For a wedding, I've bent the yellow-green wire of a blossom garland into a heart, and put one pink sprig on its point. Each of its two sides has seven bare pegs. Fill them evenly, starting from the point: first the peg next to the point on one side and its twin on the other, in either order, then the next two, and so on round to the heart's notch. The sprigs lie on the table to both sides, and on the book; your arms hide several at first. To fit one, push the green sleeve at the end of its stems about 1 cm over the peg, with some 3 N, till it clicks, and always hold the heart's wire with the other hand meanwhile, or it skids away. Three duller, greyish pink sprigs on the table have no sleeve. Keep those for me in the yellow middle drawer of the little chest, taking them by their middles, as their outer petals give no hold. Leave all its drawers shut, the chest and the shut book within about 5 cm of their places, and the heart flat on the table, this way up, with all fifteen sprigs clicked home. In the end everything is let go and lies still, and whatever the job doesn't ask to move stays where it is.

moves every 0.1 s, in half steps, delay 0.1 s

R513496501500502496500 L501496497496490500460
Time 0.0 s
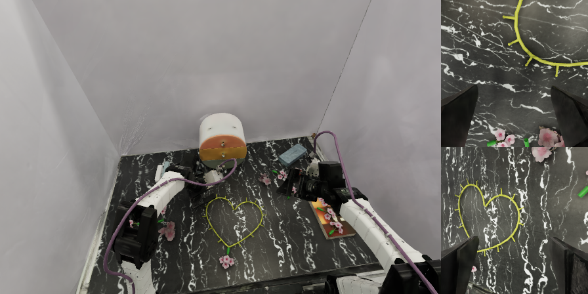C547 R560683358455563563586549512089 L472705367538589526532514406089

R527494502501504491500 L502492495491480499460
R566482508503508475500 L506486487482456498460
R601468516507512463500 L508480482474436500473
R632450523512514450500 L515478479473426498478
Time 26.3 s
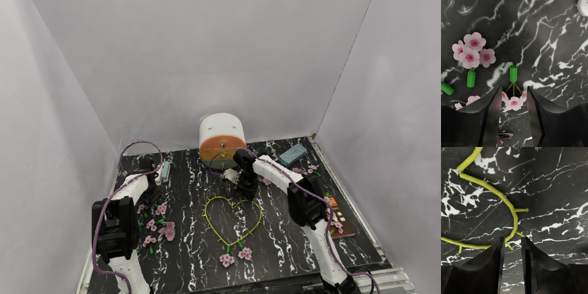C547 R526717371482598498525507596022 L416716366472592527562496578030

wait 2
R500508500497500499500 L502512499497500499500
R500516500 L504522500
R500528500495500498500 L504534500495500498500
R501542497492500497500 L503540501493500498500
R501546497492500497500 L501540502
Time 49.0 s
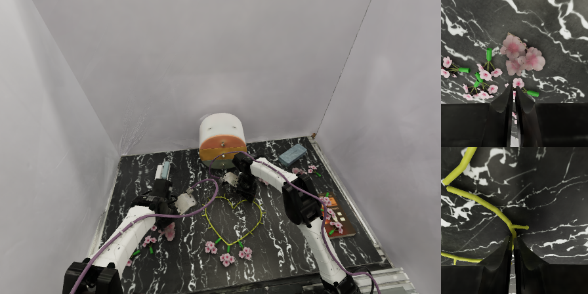C547 R526724371484599494526510596005 L441701334507595532557523421012

L500490500
L490492508499502498507
L481494518496504495507
L456506541496512489505
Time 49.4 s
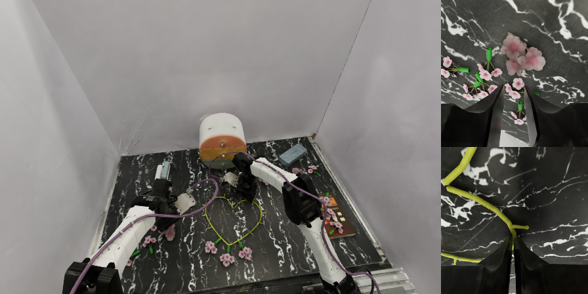C547 R526724371484599494526510596005 L440701335507594532558523422026

L440516565491520482500
L443542568489530477500
L457560565490536474500
L487564542494538474500
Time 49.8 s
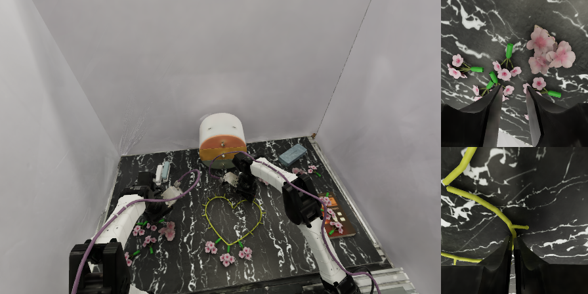C547 R526724371484599494526510596005 L429705342513595527559515421028

L503560533499536477500
L514540529505528481500
L514528525507522484500
L513518516504516488500
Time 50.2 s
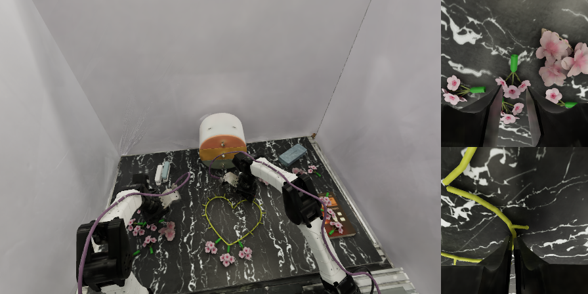C547 R526724371484599494526510596005 L427714346524594523550508414028

L512512508501512491500
L510512503499510492500
L509510501497508493500
L509510501497508493500
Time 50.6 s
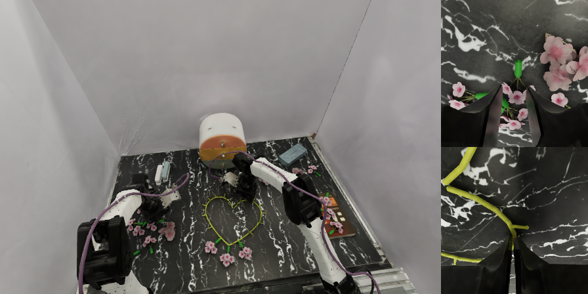C547 R526724371484599494526510596005 L427714347527593524548509413028

L508510499497506493500
L506508500498506494500
L504502500
hold
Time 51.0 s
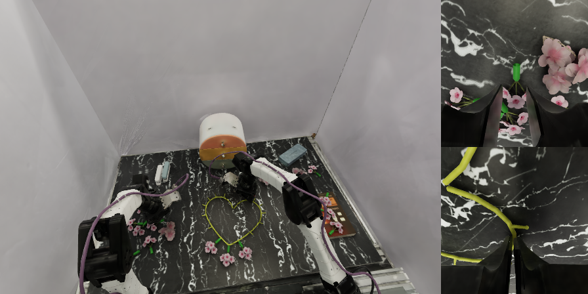C547 R526724371484599494526510596005 L428716347529593522546507411028

hold
hold
hold
hold
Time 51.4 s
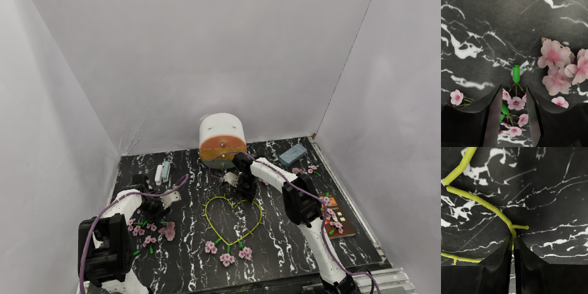C547 R526724371484599494526510596005 L428716347530593522545507411028

hold
hold
hold
hold
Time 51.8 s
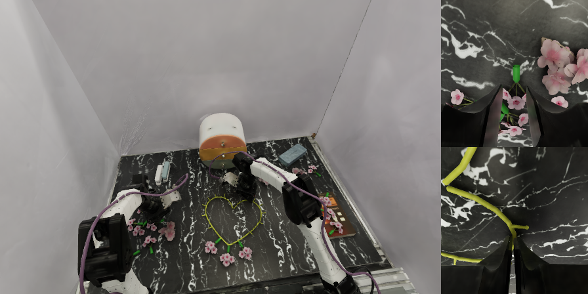C547 R526724371484599494526510596005 L428716347531593522545507411028

L498510501496498500500
L498520501493496498500
L498532501491496499500
L499536498491496499500
L497532499493498498500
L497528503
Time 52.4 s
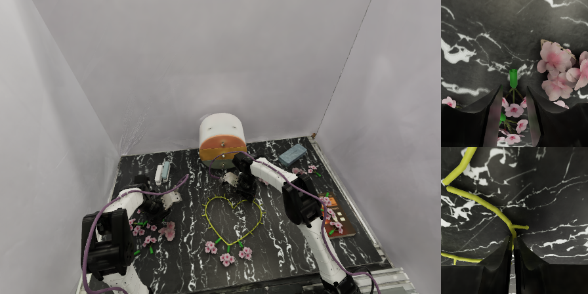C547 R526724371484599494526510596005 L428720347532593517545501411028

L498518505498498501500
L497510510
L499504509
L497500510
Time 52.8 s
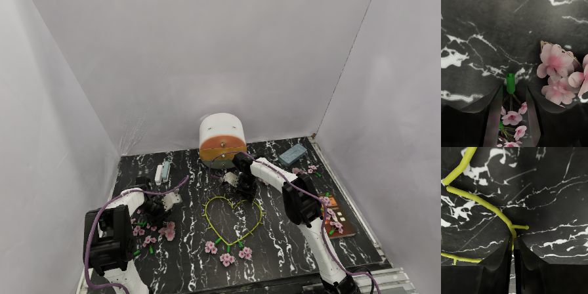C547 R526724371484599494526510596005 L428723346532594514545498411028

L498500507
L498500507
L498500507
L498500505
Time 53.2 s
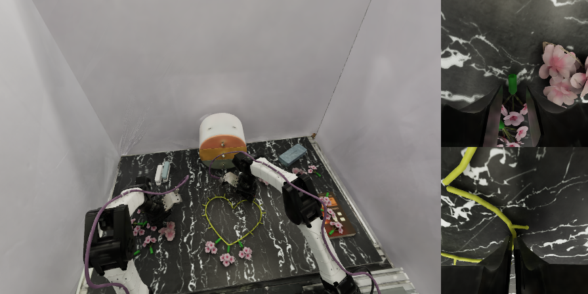C547 R526724371484599494526510596005 L428723347532594515545499411028

L499500503501498502472
L500500500501498502472
L499500498500498500483
L499500496500498500492
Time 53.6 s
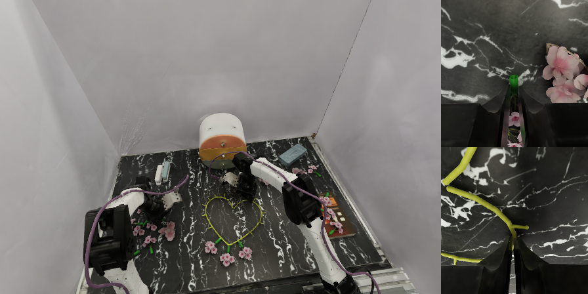C547 R526724371484599494526510596005 L428723348532594516546500411009

L499500496498500501492
L500500496498500501492
L500500496
L499500496
L499500496
L499500496
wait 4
L501484502507500502492
L499466509512500502492
L503424512524500506492
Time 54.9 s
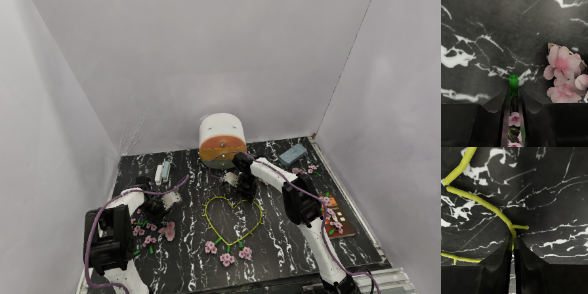C547 R526724371484599494526510596005 L428723348531594516546500411009

L506386515532500509492
L531374496526500516492
L558384477514500520492
L607424455500500526492
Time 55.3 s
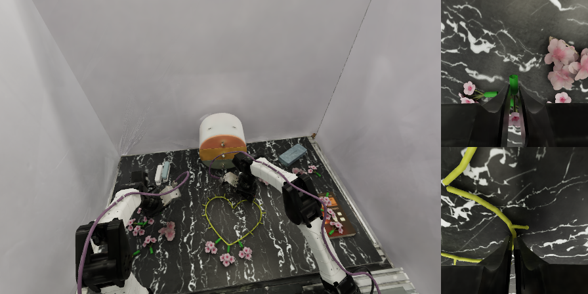C547 R526724371484599494526510596005 L429708349526592528546514412009

L638454445493496531492
L652474444492490535492
L652484444495484536492
L631490457499478535492
